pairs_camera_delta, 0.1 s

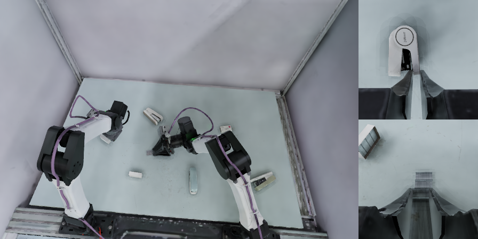R -113 145 998, -96 27 5, -20 -81 56, 23. L -316 77 1022, -48 18 86, 47 -77 42, 9. Camera 938, 2 -54 -84

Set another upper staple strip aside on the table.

R: position x=+3 y=-14 z=-14 rotation rx=+2.2 ry=-0.7 rz=+0.5 grip=-23 | L: position x=+0 y=+3 z=-7 rotation rx=-1.4 ry=-0.1 rz=+0.0 grip=-9
